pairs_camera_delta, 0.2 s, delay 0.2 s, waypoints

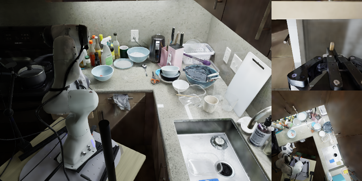R -427 90 1506, -6 70 71, -100 -2 -8, 4. Camera 919, 0 -79 -61

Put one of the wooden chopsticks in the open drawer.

position x=-9 y=+25 z=+14 rotation rx=+3.6 ry=-0.5 rz=+0.6 grip=-4
